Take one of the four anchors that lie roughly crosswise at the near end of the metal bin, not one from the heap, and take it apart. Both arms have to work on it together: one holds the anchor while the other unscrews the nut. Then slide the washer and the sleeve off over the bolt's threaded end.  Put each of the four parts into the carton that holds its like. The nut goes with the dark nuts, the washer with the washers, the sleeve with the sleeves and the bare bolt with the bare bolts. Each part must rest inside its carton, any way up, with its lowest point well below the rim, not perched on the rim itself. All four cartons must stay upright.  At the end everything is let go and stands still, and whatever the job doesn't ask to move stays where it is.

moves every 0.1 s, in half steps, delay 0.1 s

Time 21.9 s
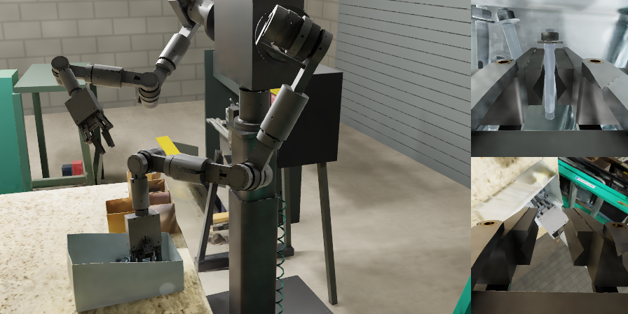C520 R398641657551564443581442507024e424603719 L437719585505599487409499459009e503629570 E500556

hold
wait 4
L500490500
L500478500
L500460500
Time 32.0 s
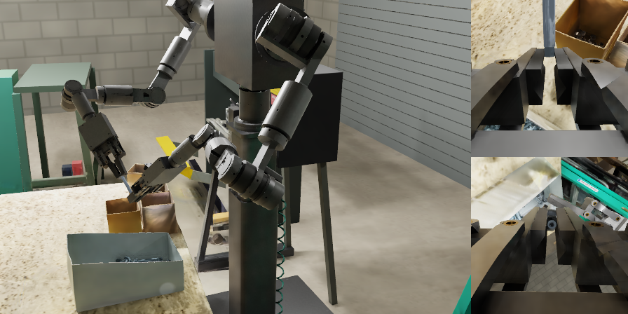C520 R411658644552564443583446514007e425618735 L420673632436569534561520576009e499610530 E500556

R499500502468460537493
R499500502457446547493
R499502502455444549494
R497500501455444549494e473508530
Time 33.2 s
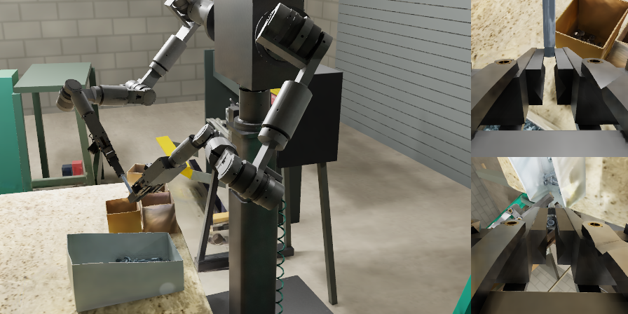C520 R410657644551564443490571570006e414620747 L420673632436569534562519576009e499610530 E500556

R499498504454444550494
R497498501454444550494
R497500501456444549494
R499502504456444549494
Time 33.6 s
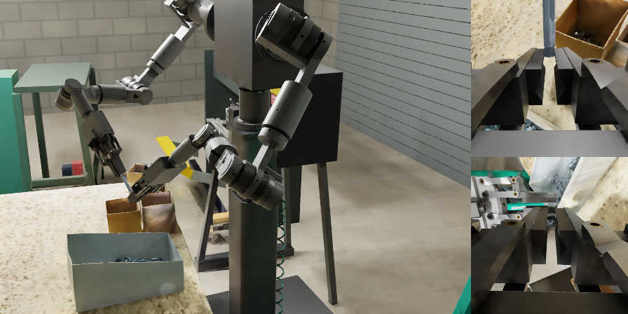C520 R410656645551564442437574525006e411620751 L420673632436569534562519576009e499610530 E500556

R499500502465458538494
R499500502477472525494
R499500502490486513494
hold
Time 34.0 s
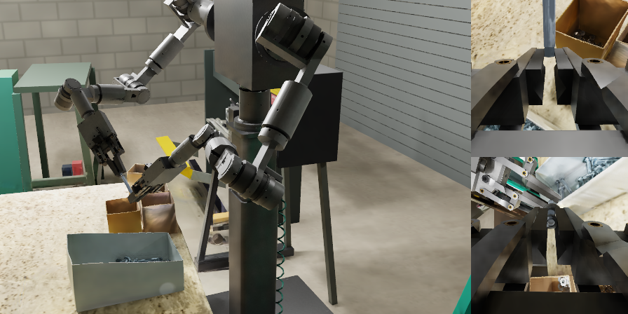C520 R409656645552564443418556489006e408619753 L420673632436569534562519576009e499610530 E500556

hold
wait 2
R497498503
R493492508
R485492520507504503494
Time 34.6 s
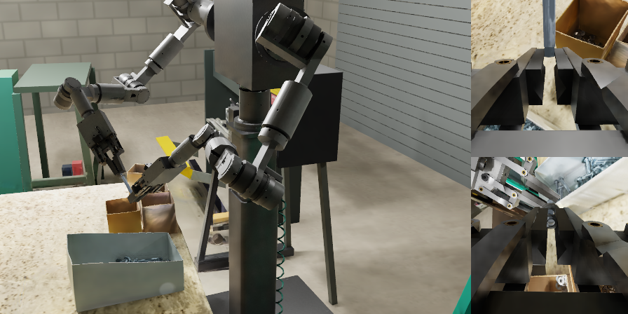C520 R409656646551564443418555488006e408619753 L420673632436569534562519576009e499610530 E500556

R480494529514508508494
R480518535533516520494
R484542539551524529494
R490550537557526536494
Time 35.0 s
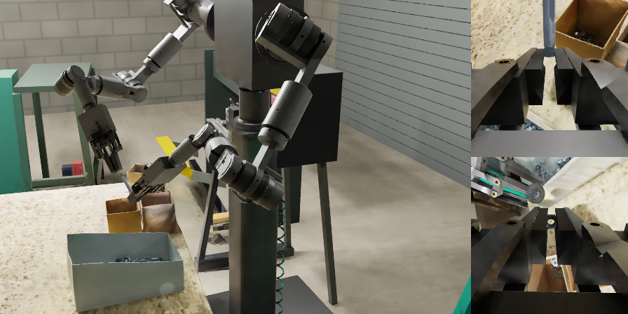C520 R405658653539579453412548508006e406618753 L420673632436569534562519576009e499610530 E500556

R490556537559528536494
R490564530548522530494
R493570523540516525494
R498576516529512518494
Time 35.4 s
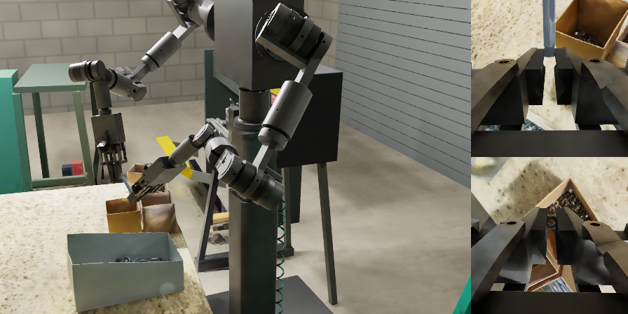C520 R403671660511598484409516539006e408614742 L420673632436569534562519576009e499610530 E500556

R501580509521508513494
R500560506514506508494e531506478
R500540504509504506494e524506484
R502520501
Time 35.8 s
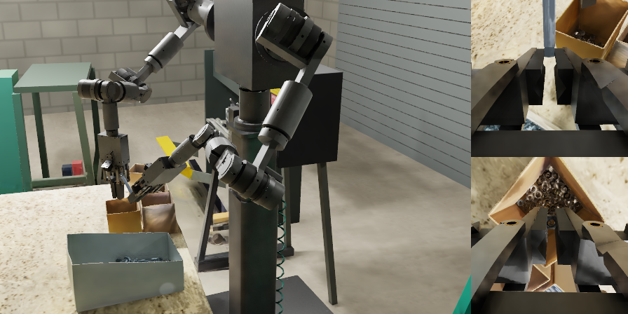C520 R402686663501600499411502546006e413614736 L420673632436569534561519576009e499610530 E500556

R500506500
hold
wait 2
R506518502
R511534504
